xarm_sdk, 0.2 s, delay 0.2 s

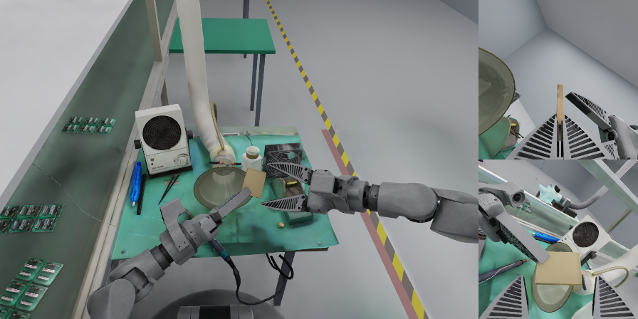R 564 -141 210, 49 79 -37, 79 -23 56, 93. L 555 -76 191, 59 -78 20, -60 -26 76, 4. Camera 14 -24 816, 73 -5 -68, -4 -100 3
right.set_servo_cartesian([564.0, -141.0, 209.9, 123.3, -47.5, 122.4])
right.set_gripper_position(656)
left.set_servo_cartesian([555.5, -76.4, 190.7, 75.5, -38.5, 46.1])
left.set_gripper_position(30)

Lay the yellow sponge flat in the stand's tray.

right.set_servo_cartesian([570.2, -131.8, 201.0, 123.9, -47.5, 120.6])
right.set_gripper_position(659)
left.set_servo_cartesian([555.5, -76.4, 190.9, 75.5, -38.6, 46.1])
left.set_gripper_position(27)
